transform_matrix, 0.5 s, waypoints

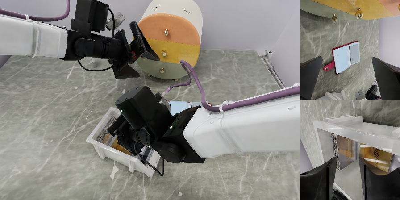R 252 60 58, 58 46 -67, -29 -65 -70, 44. L 444 -10 143, 50 -71 -49, -14 -62 77, 91. Camera -14 -20 501, 66 -1 -75, 1 -100 3
right matrix: 0.761 -0.291 0.580 0.252 -0.601 -0.653 0.461 0.060 0.245 -0.699 -0.672 0.058; gripper: 0.044
left matrix: 0.855 -0.136 0.500 0.444 0.318 -0.624 -0.714 -0.010 0.409 0.769 -0.491 0.143; gripper: 0.091

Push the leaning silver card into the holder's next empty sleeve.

right matrix: 0.770 -0.280 0.573 0.251 -0.588 -0.659 0.468 0.064 0.247 -0.698 -0.673 0.058; gripper: 0.045
left matrix: 0.859 -0.133 0.495 0.445 0.315 -0.626 -0.714 -0.009 0.405 0.768 -0.496 0.144; gripper: 0.092
